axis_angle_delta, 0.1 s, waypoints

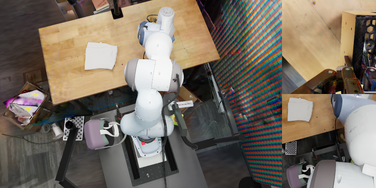R 500 -230 148, 1 1 -100, 80 -60 0, 13. Camera -120 58 1422, 25 -6 -97, -26 -97 0

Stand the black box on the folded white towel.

position: 0.7 4.6 2.7; rotation: -0.69 0.54 -0.48 1.7; gripper: 0.0
